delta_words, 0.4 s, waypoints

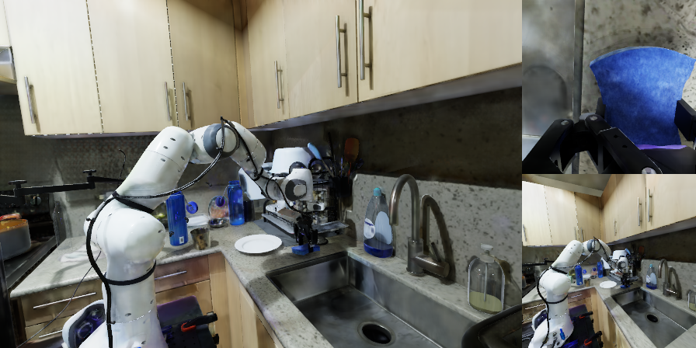R 165 452 1048, 0 100 -3, -45 2 89, 61. Camera 632, -1 11 99, 100 6 0

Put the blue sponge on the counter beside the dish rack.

R right 5 down 10 away 7 tipaway 2 close 40
